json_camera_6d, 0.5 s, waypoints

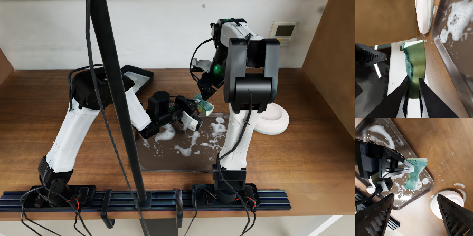R 124 -96 819, -12 62 78, 62 -56 55, 84. L 76 -60 886, 79 -36 49, -15 66 74, 17. Camera 693, 0 -71 -71
{"right": {"position": [0.124, -0.096, 0.819], "rotation": [-0.778, -0.546, 0.311, 0.616, -0.564, 0.550], "gripper": 0.084}, "left": {"position": [0.076, -0.060, 0.886], "rotation": [0.592, 0.656, -0.468, -0.152, 0.661, 0.735], "gripper": 0.017}}

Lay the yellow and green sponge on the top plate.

{"right": {"position": [0.122, -0.087, 0.823], "rotation": [-0.777, -0.536, 0.330, 0.614, -0.531, 0.584], "gripper": 0.085}, "left": {"position": [0.077, -0.061, 0.885], "rotation": [0.591, 0.658, -0.466, -0.153, 0.659, 0.736], "gripper": 0.000}}
